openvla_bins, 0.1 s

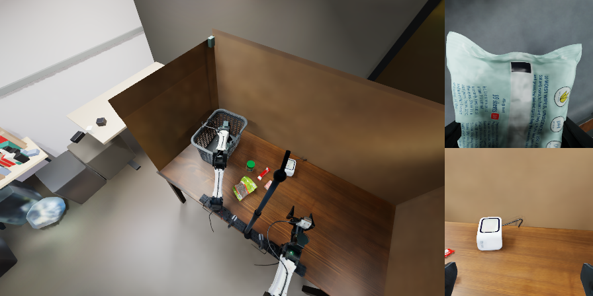R 484 390 1031, 43 -75 50, 90 36 -23, 104. L 18 -41 1440, -1 35 94, 84 -51 20, 67. Camera 1274, 0 -57 -82

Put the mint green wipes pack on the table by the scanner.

128 128 128 128 128 128 255 125 124 118 129 130 131 154
